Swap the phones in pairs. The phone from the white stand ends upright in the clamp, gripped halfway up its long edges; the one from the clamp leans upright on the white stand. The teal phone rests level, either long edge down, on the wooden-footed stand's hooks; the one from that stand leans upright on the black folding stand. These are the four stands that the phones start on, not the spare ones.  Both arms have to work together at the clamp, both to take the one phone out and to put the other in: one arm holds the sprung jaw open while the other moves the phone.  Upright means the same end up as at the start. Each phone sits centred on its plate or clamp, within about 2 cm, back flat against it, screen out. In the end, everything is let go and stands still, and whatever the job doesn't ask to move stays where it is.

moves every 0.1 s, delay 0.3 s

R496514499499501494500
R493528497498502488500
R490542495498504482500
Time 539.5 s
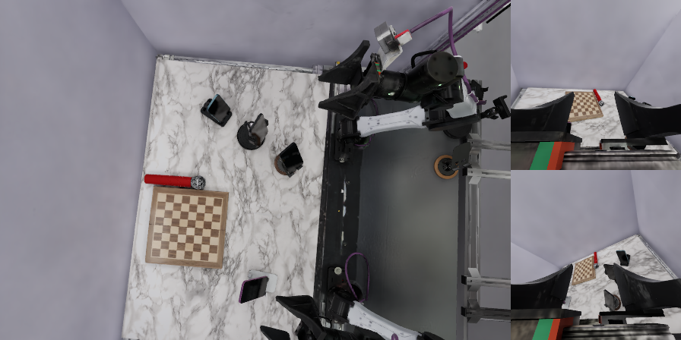C585 R537647309401496516512548587087 L507661181409473531539468586087

R487552496498507479500
R487553501498510479500
R488555502499512479500
R491553500499512480500
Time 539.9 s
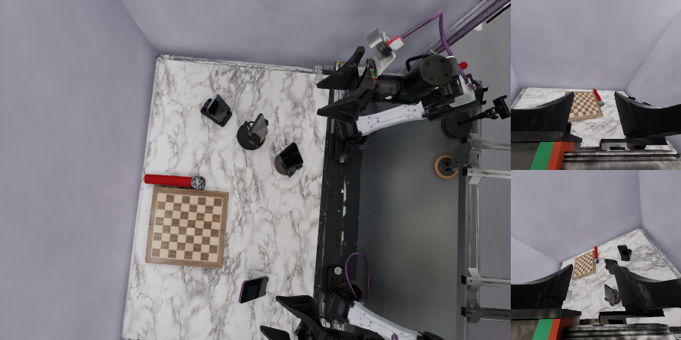C585 R536653305401506511513548587087 L507661181409473531539468586087

R493552496499511480500
R495554492500510480500
R496554493501512481500
R498555492501512482500
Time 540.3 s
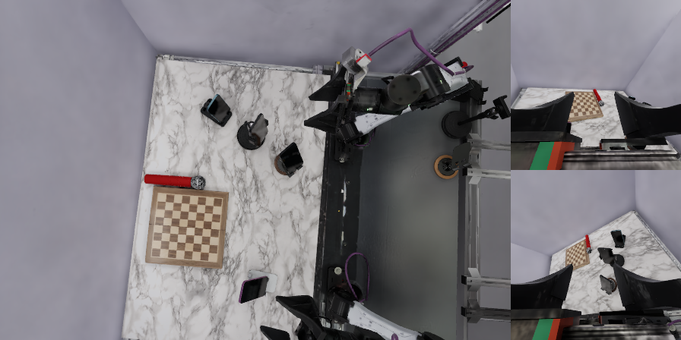C585 R533666303404524515525545586087 L507661181409473531539468586087

R500540497502511487500
R502539497502511488500
R503538495502511488500
R504545491503511487500
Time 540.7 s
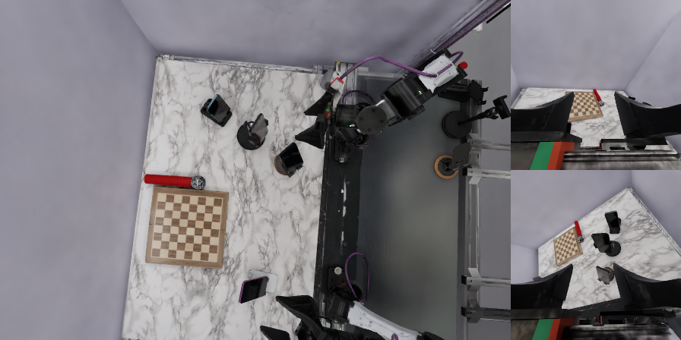C585 R531682297412543520538538584087 L507661181409473531539468586087

R503538494504510489500
R504539494505511489500
R506536493504512490500
R507540490505512489500
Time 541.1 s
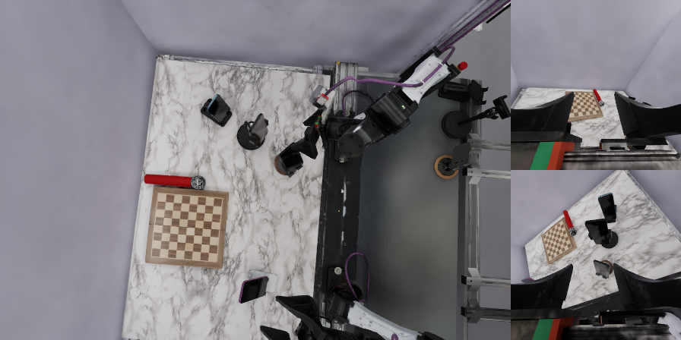C585 R531691292418553524546533582087 L507661181409473531539468586087

R507534495505510491500
R508534495506511491500
R510532494506511492500
R512531491505510492500
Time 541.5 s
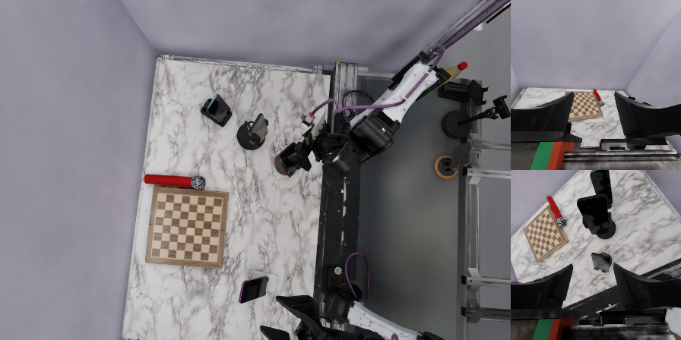C585 R531702286428563530555525580087 L507661181409473531539468586087

R511529493505509492500
R511524496505508493500
R512520499504507494500
R512517500505506494500
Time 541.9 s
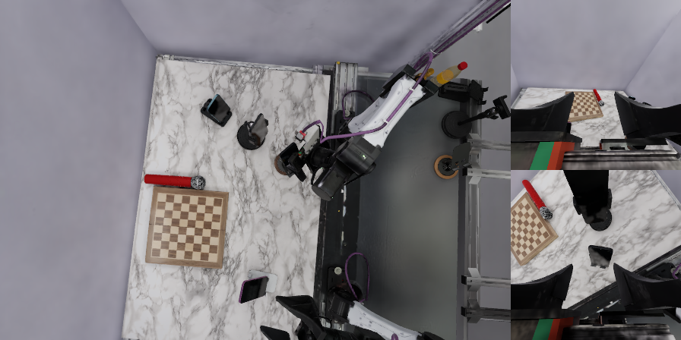C585 R533713280437568537562516577087 L507661181409473531539468586087

R512514502505505495500
R511511503505504495500
R510509504505503496500
R509509504505503496500
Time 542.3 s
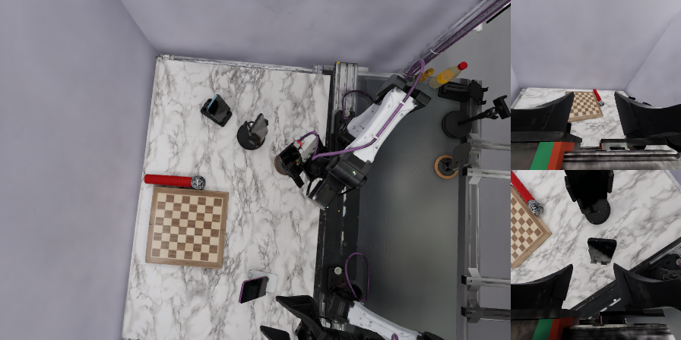C585 R534719276443571541568512573087 L507661181409473531539468586087

R509508504505503496500
R509508504505503496500
R508505506505502497500
R507502507505501498500
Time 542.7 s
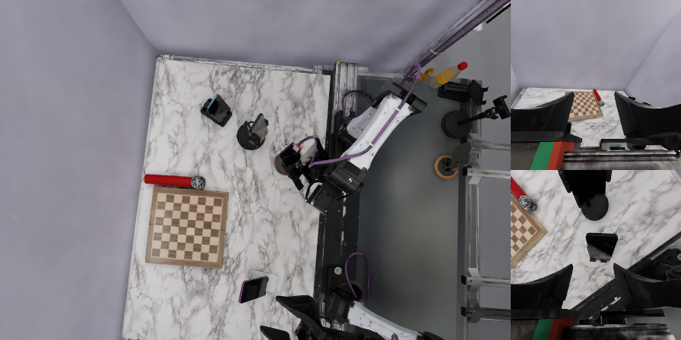C585 R535722274446573543570510571087 L507661181409473531539468586087

R507499509505501498500
R507499509505501498500
R506499509505500498500
R506499509505500499500
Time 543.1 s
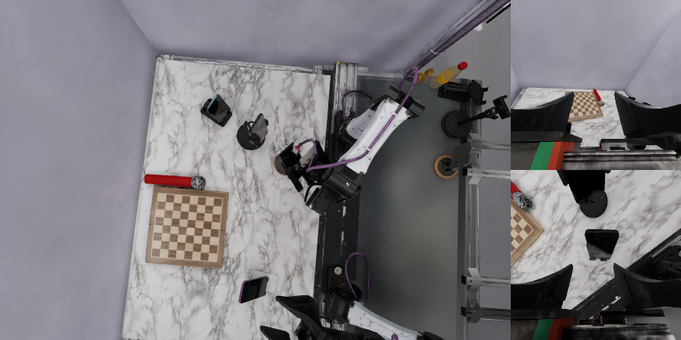C585 R535724273448573543571509570087 L507661181409473531539468586087

R505499508505500499500
R503499506504500500500
R501499505
R499499503
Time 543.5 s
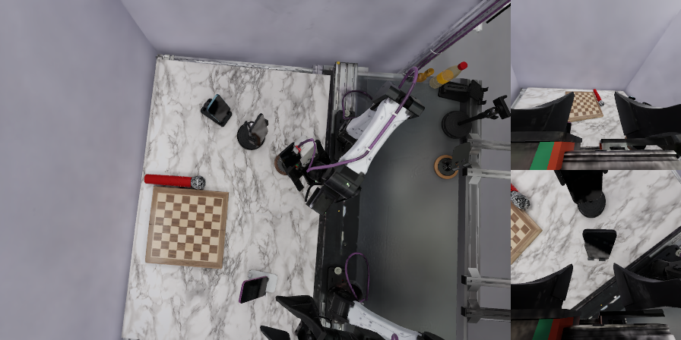C585 R537724274449573545571507570087 L507661181409473531539468586087

R498499502
R498499501
R498500501
hold
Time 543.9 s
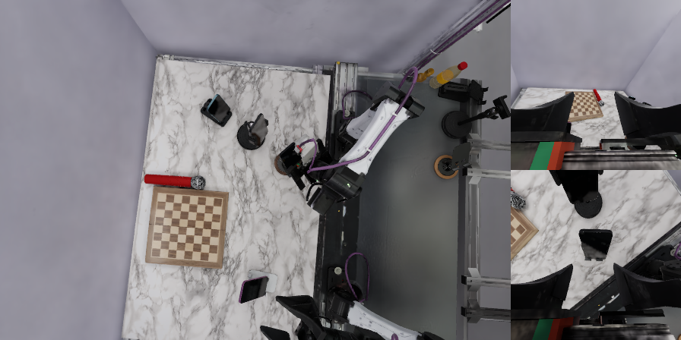C585 R538723275450573546571505570087 L507661181409473531539468586087

hold
hold
hold
hold
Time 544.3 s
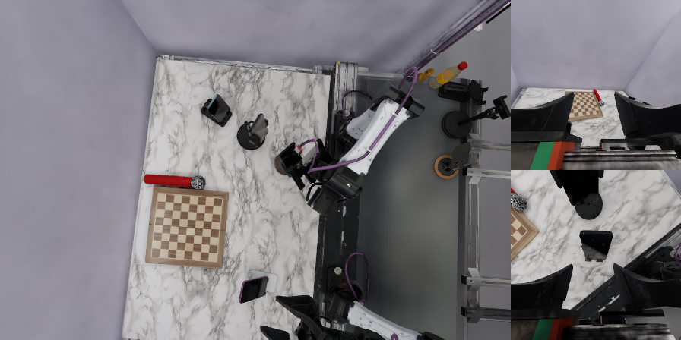C585 R537723276449572547571505570087 L507661181409473531539468586087

hold
hold
hold
R496504503500501499500
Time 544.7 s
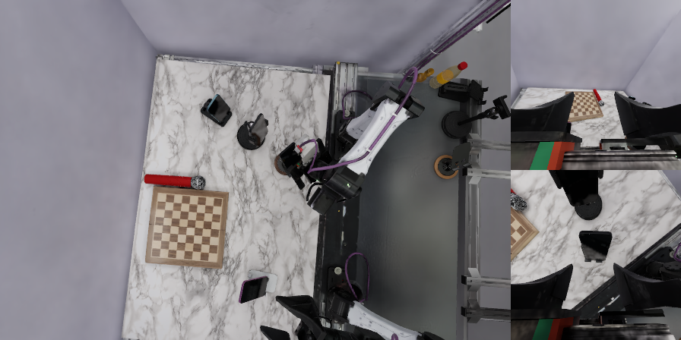C585 R537723276449572547571504570087 L507661181409473531539468586087

R493507507500503499500
R489512513501504498500
R486514517502505498500
R488511513502503498500
R489510510
R489508507501500499500
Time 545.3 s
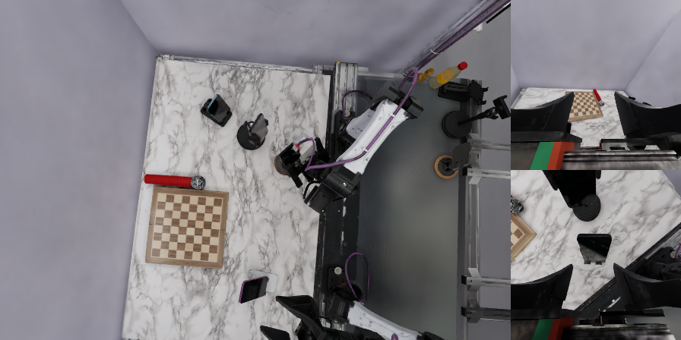C585 R536726278451572549573503568087 L507661181409473531539468586087

R490508509
R491504507501501499500
R492504505
R492504505
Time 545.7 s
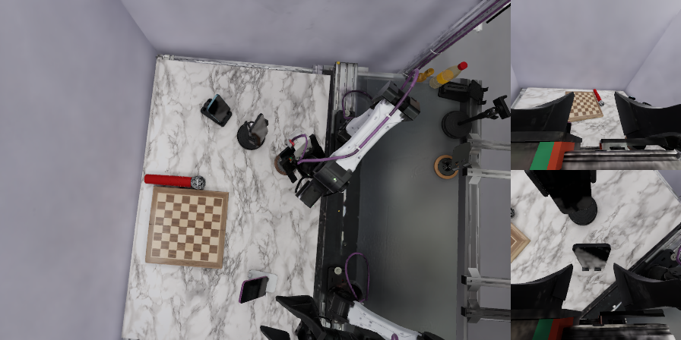C585 R533729282454572552575501566087 L507661181409473531539468586087

R492505507
R493504506
R493503506
R493502505
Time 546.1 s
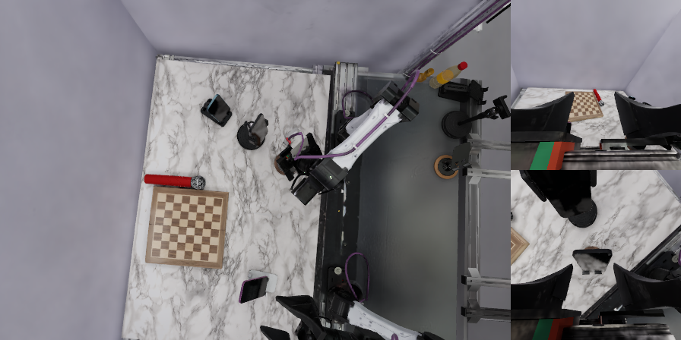C585 R532731283454572552576501565087 L507661181409473531539468586087

R495501505
R496500503
R496498502
R497498502
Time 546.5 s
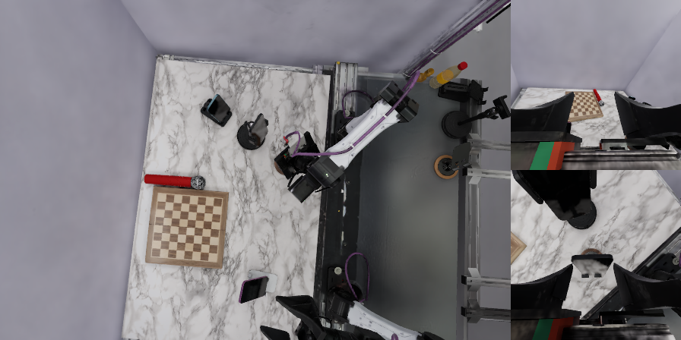C585 R530732285455572553576499565087 L507661181409473531539468586087

R497497502
R498497502
R498497502
R498497501
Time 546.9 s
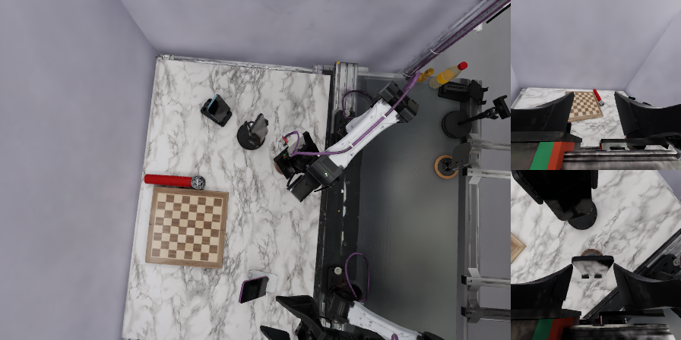C585 R530733285455572553576499565087 L507661181409473531539468586087

R499498500
R499498500
hold
hold
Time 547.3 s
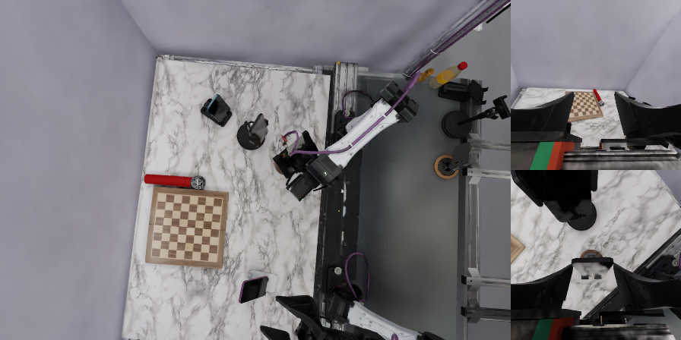C585 R530733286455572553576499565087 L507661181409473531539468586087

hold
hold
R500500500500500500460
R500500500500500501460
R500500500500500500460
